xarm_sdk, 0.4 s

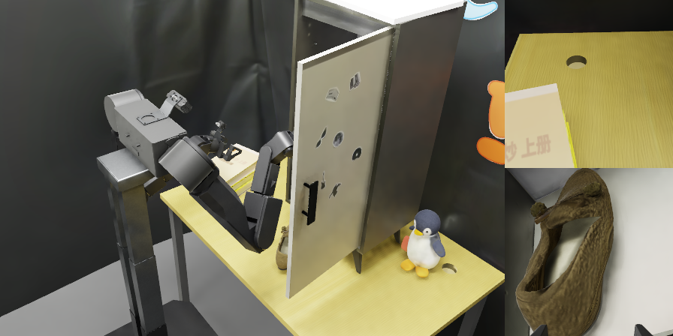R 511 -166 454, 88 13 -45, -8 -91 -42, 42. L 443 233 280, 93 1 -37, 0 -100 -2, 99. Camera -552 -1254 1394, 49 66 -56, 80 -59 0
right.set_servo_cartesian([510.7, -166.4, 454.3, -137.2, -52.2, -41.1])
right.set_gripper_position(355)
left.set_servo_cartesian([443.2, 233.4, 280.1, -176.3, -68.4, -3.6])
left.set_gripper_position(843)

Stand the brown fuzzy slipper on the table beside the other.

right.set_servo_cartesian([549.7, -156.2, 454.6, -141.0, -50.3, -43.7])
right.set_gripper_position(346)
left.set_gripper_position(841)
